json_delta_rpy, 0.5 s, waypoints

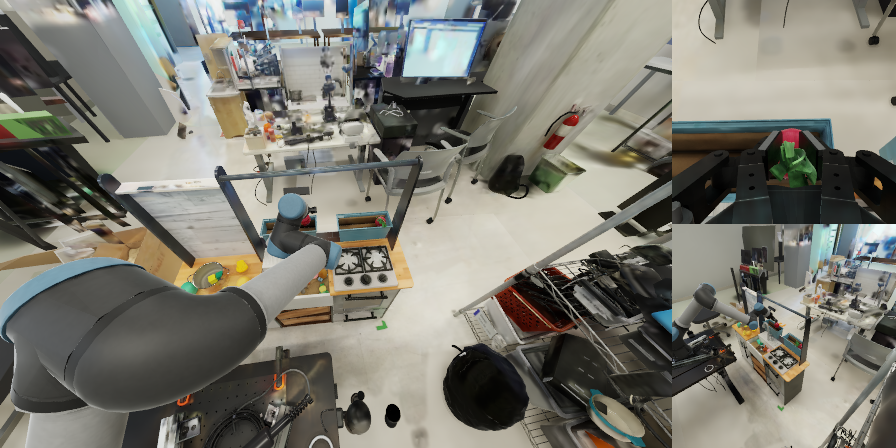R 843 -207 265, 63 1 -78, 0 -100 -1, 19. Camera 247 -302 904, 63 -5 -78, -8 -100 0

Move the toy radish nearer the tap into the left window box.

{"arm": {"position": {"x": -0.4, "y": 7.7, "z": -10.7}, "rotation": {"roll": -0.3, "pitch": -0.6, "yaw": -0.1}, "grip": 0.00}}
